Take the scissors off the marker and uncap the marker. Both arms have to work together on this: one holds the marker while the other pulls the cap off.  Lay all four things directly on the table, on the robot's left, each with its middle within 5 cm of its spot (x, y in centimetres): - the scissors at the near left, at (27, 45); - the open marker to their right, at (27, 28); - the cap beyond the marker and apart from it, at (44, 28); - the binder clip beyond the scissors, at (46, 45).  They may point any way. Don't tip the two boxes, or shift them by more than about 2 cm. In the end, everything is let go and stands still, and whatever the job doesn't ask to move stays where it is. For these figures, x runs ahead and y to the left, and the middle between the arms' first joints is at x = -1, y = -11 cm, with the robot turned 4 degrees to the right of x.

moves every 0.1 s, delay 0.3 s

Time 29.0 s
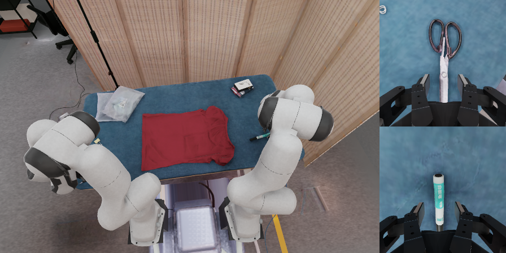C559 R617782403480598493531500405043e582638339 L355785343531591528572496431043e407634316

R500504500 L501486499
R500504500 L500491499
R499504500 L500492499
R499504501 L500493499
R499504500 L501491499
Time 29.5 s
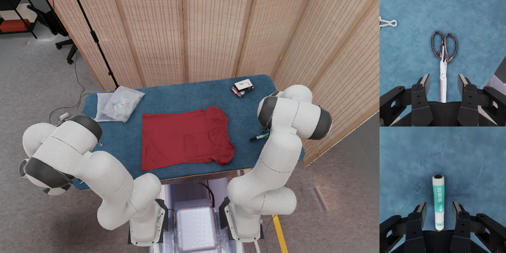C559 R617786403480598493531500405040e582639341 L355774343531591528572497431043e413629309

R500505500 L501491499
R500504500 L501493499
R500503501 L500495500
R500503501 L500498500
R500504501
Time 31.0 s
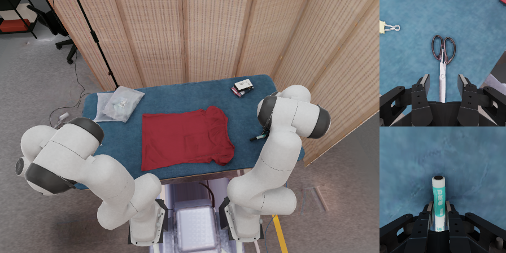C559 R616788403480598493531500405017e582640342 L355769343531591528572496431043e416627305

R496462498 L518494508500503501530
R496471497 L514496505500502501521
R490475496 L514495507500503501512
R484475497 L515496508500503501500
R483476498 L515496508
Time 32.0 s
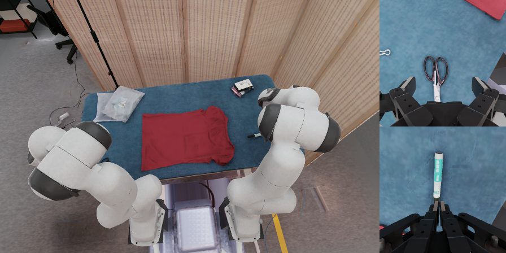C559 R607765402479598493531500405002e577629326 L369766350533591523565496424085e423624300

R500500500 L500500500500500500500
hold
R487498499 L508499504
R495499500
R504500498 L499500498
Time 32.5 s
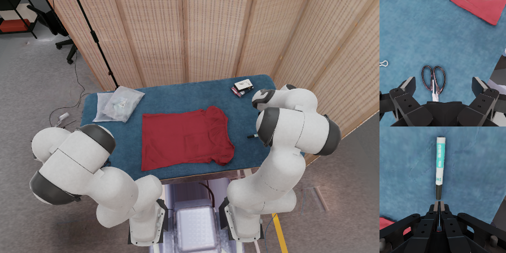C559 R599763402480598493530500405002e575627322 L374764352533592522561496421085e426623297

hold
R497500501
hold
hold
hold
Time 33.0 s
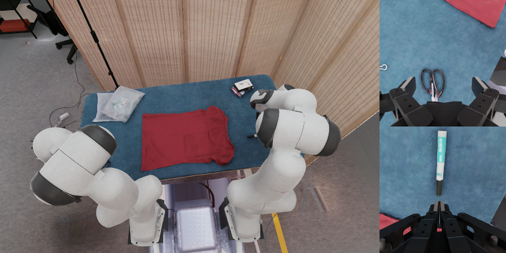C559 R597763402480598493530500405002e574627321 L375764353533592522561497421085e427623296

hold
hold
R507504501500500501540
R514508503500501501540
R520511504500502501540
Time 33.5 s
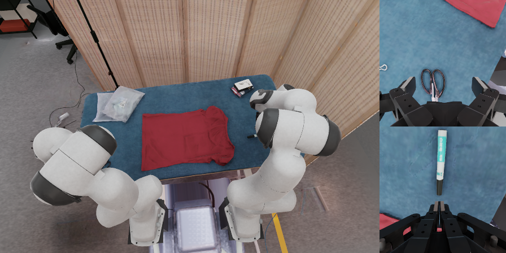C559 R597763402480598493530500405002e574627322 L375764353533592522561497421085e427623296

R520511505500502500540
R516509505501502500540
R515509504501502500540
R515508503501502500540
R514508504500501500540
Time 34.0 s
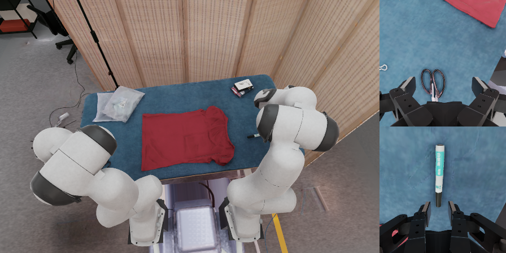C559 R605767403480598493528499404032e576630327 L375764353533592522561497421085e427623296

R512506504500501500532
R510506503500501501524
R506503502501501501516
R505503501501501500508
R505503502
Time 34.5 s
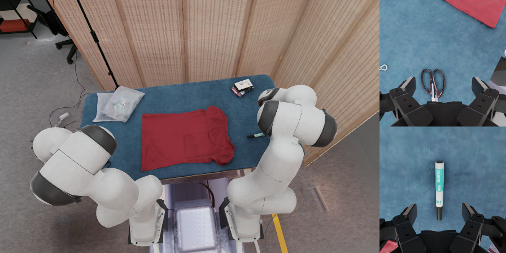C559 R612771405480598494525499403073e578632332 L375764353533592522561497421085e427623296

R506504502
R507504502
R507503502
R504503501500501501500
R502502500
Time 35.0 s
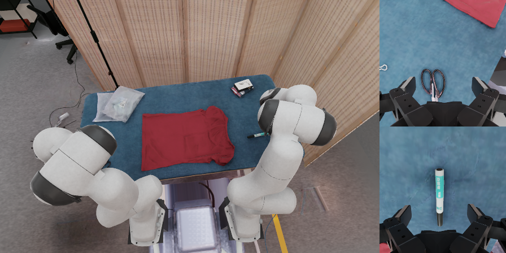C559 R615773406480598495525500403085e580634334 L375764353533592522561497421085e427623296

hold
hold
hold
R498507500500500500460
R496514500500500500460
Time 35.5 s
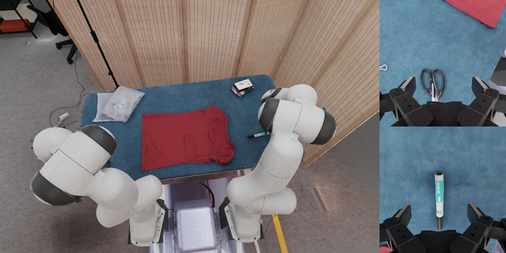C559 R616774406479598495524500403085e580635335 L375764353533592522561497421085e427623296

R495520500500500500460
R496520500501501500466
R497516500501501500475
R497513500501500500484
R498508500500500500492
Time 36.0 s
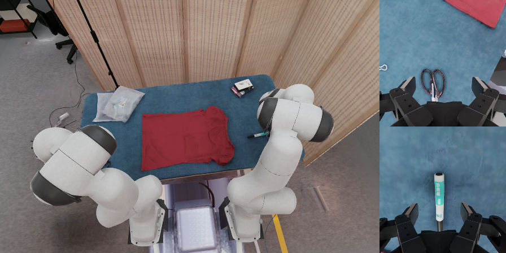C559 R615779406479598494524500403061e581637338 L375764353533592522561497421085e427623296

R498507501
R499507500
R499508501
R499508501
R499507501
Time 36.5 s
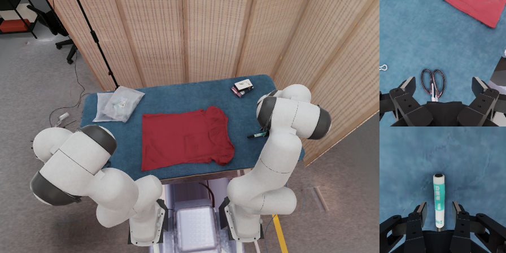C559 R614784406479598495523500403040e581639341 L375764353533592522561497421085e427623296

R499506500
R499505500
R499504501
R499502501501500500460
R500502500500500500460
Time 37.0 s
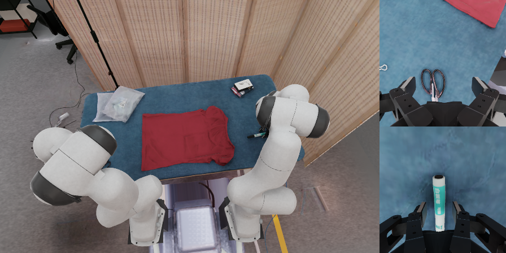C559 R613788406479598495523500403040e582640343 L375764353533592522561497421085e427623296

R500501500500500500463
R500500500500500500472
R500500500500500499481
R500500500500500499483
R500500500500500500483
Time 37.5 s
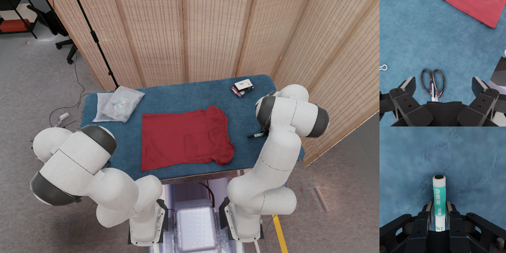C559 R613788406479598495523500403018e582641343 L375764353533592522561497421085e427623296

R500500500500500500483
hold
R500491500 L505498503500501500500
R500481500 L510497506500502500500
R498468499 L515495508500503501500
R497463498 L516495507499503501500
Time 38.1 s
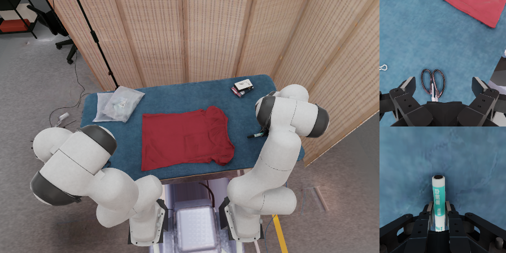C559 R613788406479598495523500403017e581640342 L375764353533592522561497421085e427623296

R497472498 L512496504499503501500
R491475498 L512497505499503501500
R485475497 L514497506500503501500
R484475498 L514496506
R480479497 L515495507500503501500
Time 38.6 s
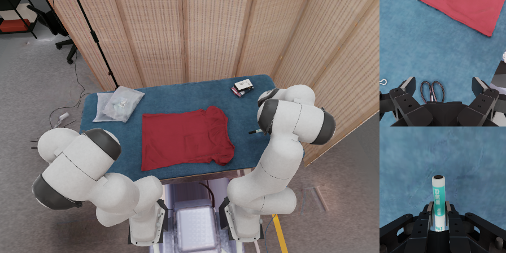C559 R612774406479598495523500403017e579633333 L382762357533592520557497418085e430622293

R476487496 L516495508499504501500
R467491496 L522494511499505501500
R464492498 L522494510499505501500
R467497497 L520494509500504501500
R468500497 L520494509499504501500
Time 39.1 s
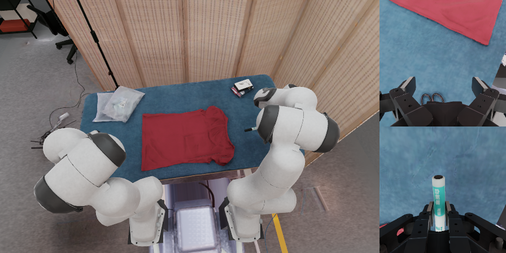C559 R601764405479598495523500403017e575628325 L390759362533593518552498415085e433622290

R467499498 L520494510499504502500
R465498498 L520494510499505502500
R466498498 L520494509500504501500
R466499497 L520494509500504501500
R466499498 L520494510500504501500
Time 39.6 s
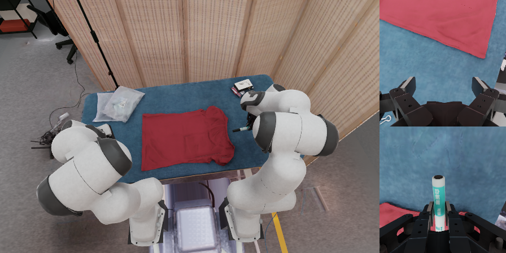C559 R583763403479598495524500403017e571626319 L401756368532594514545498411085e437622287

R466499498 L520494510500504501500
R466499498 L519495509500504501500
R466499498 L517495509500504501500
R466498498 L516495508499503500500
R465498498 L515496508499503500500
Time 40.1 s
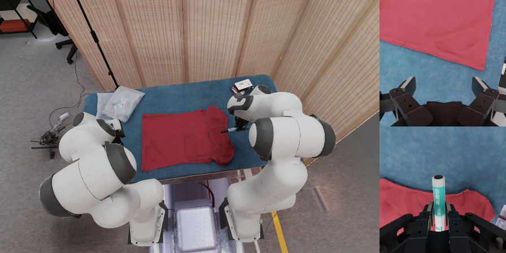C559 R565762401480598495524500403017e568625315 L411753373531594512538499407085e439621285

R466499498 L513496507500503500500
R466499498 L513496507500502501500
R466499498 L512496506500502501500
R466498498 L511496506500503501500
R466499498 L509497506
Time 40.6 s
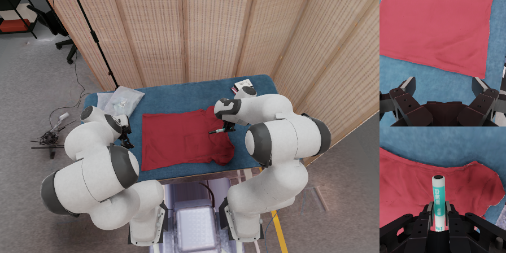C559 R547762399480598495524500403017e564624314 L419751378531595510532500405085e440621285

R466499498 L509497505499502500500
R466499499 L509497505
R465499499 L508498505500502500500
R466499500 L507498505
R466500499 L507499504500502501500
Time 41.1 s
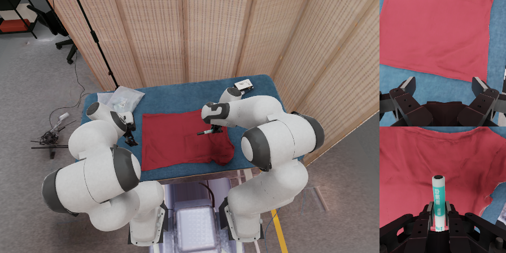C559 R530761397480598495524500403017e561624313 L425749381530595509529500404085e441621285

R466500499 L507498504
R465500499 L506498504499502500500
R465499500 L505499503
R466499500 L504499503
R466499499 L502500502
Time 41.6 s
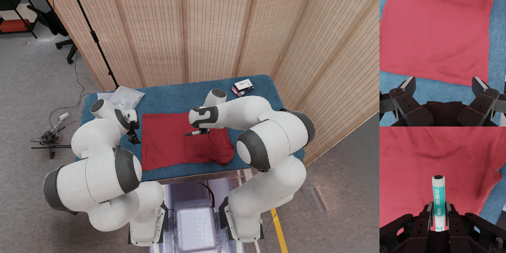C559 R512761395479598495524500403017e557625315 L429748383530595509526501403085e442621285

R466500499
R466500499
R466500500
R466499500
R465499500
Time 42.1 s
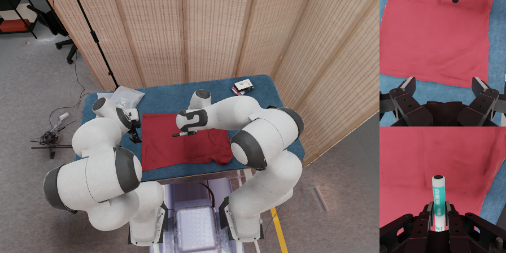C559 R494761393479598495524500403017e552627318 L430748384530595508525500403085e442621286

R469500499
R471500500
R474500500
R475499500
R478500499
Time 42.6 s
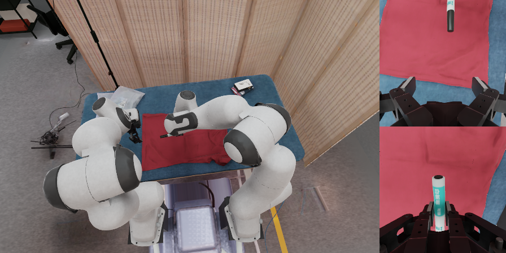C559 R477760392479598495523500403017e547629322 L430748384530595508525500403085e442621286

R480499500
R482499500
R484500500
R486500500
R488500501
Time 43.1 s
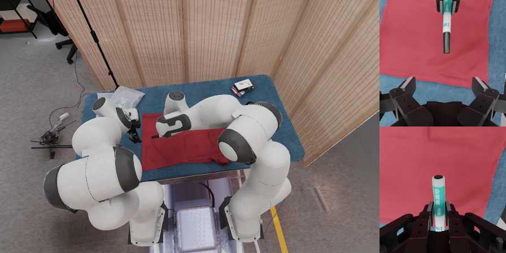C559 R465760391479598495523500403017e543631324 L430748384530595507525500403085e442621286

R492500501
R494500500
R494500500
R492499500
R492500501
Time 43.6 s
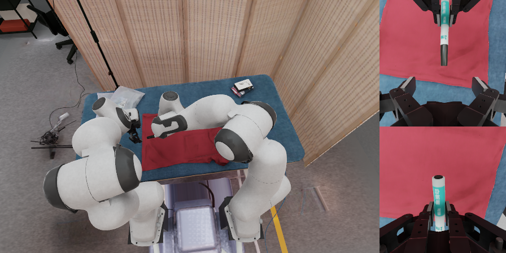C559 R459760390479598495523500403017e541633326 L430748384530595507525500403085e442621286

R493500500
R494500500
R496500500
hold
hold
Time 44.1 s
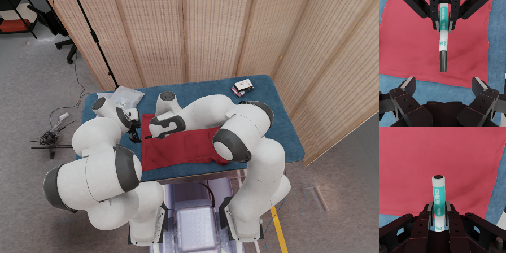C559 R455760390479598495523500403017e539634326 L430748384530595507525500403085e442621286

hold
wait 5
L506504502500501501460
L511509503500502501460
L513513504501501501460
L510514504501500500466
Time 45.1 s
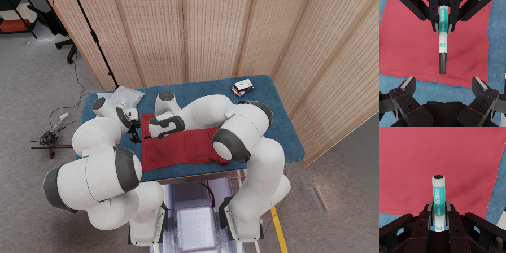C559 R455760390480598495523500403017e539634327 L430748384530595507525500403083e441621286

L507513502501500500475
L506512502500500500484
L504507502500499500493
L503506501
L503505501
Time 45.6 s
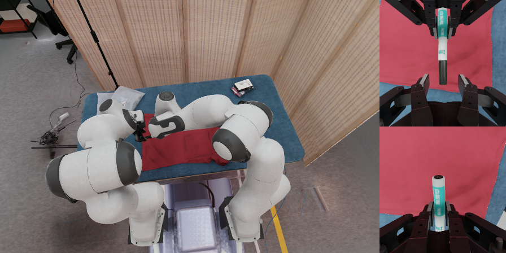C559 R455760390480598495523500403017e539634327 L435754385529595507523500403041e441621292

L503507501
L503507501
L503507501
L503506501
L502505501
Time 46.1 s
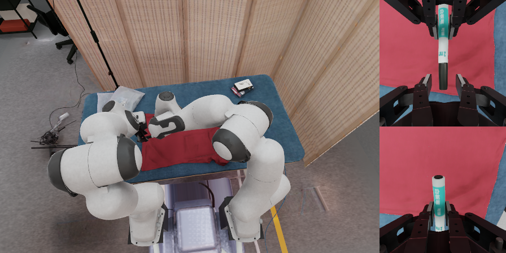C559 R455760390480598495523500403017e539634327 L436757386529595506523499403037e440622295

L502503500
L502501500501500500462
L501501500501500500462
L501501500501500500466
L501501500500500500475
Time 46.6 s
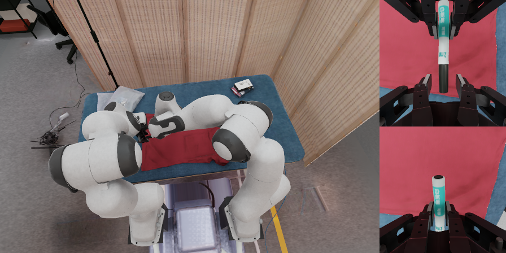C559 R455760390480598495523500403017e539634327 L437760386529595506523499403035e440622297

L501501500500500500484
L501500500500500500484
L501500500500500500484
L494500499
L487500497
L482500496
R503500501 L481500496
R507500502 L484501497
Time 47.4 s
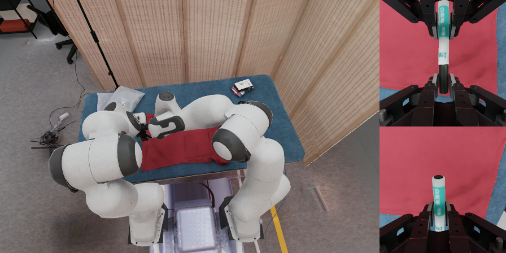C559 R454760390480598495523500403017e539634327 L436760386529595507523500403016e440622297

R507501502 L486501497
L494500498
L493500498
L494499498
L494499498
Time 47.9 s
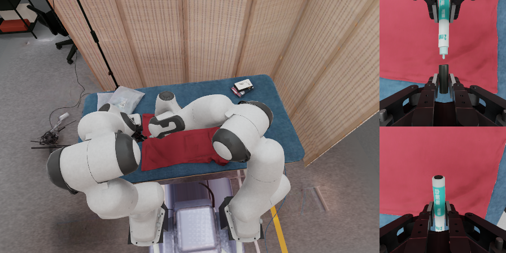C559 R455760390480598495523500403017e539634327 L430760384529595507523500403016e439622297

L494499498
L493499498
L495499499
L498499500
hold
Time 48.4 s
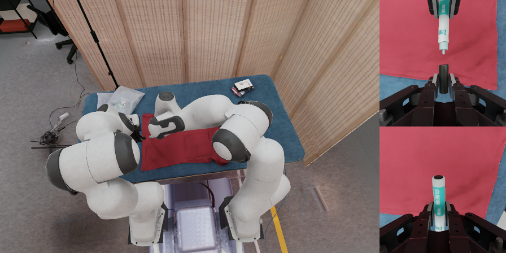C559 R455760390480598495523500403017e539634327 L428760384529595507523500403016e439622297

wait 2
R493501495500498500490 L490502503500505500490
R484503489 L482504506500511500490
R474505483500497500490 L471508509500516500490
R470506482500496500490 L469509511499518500490
R471505482500496500490 L469510511499519499490
R472505483500496500490 L469509511499519499490
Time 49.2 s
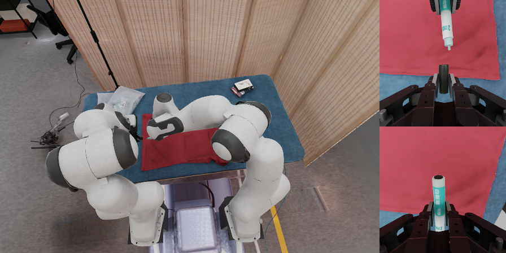C559 R451760387480598494526500403017e538635327 L422761385530595504512501401016e437623301

R471505482500496500490 L470512510500517500490
R470505482500497500490 L472514509500516500490
R471505482500497500490 L478517508500513500490
R472505482500496499490 L481518508499510500490
R471506482500496499490 L486518506500507500490
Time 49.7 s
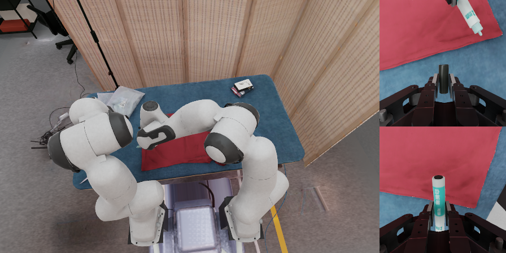C559 R436763376480598493533500406017e531638327 L406767389529595494478500402016e430627316

R470506482500497500490 L489518504500505500490
R471506482500497500490 L491517503500503500490
R472506482500496500490 L493516503
R472508483500496500490 L496514504501501500490
R473511484500497500490 L497514503
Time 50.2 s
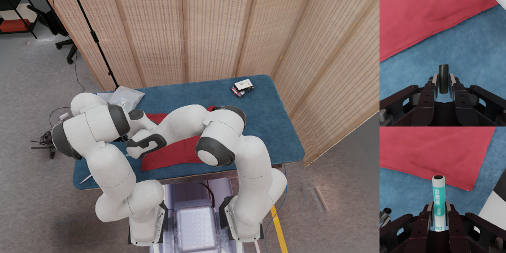C559 R422766365481598491540500408017e523643327 L398777391528595488464499407016e426633327

R479515487 L498512502
R482517490501498499490 L497512502
R486518494 L498510503
R487518495 L498510503
R491517496 L499506502
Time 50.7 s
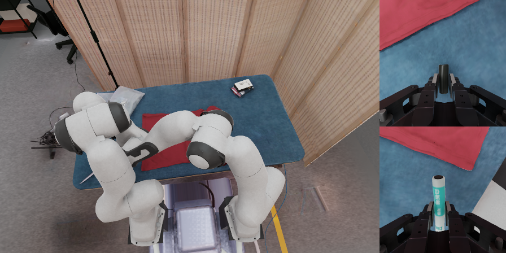C559 R410771356481598490545500411017e516650327 L396784391528595488463499407016e423637332

R493517497500499500490 L499502501
R495515498
R496513500 L501498501
R497508500
R498507500
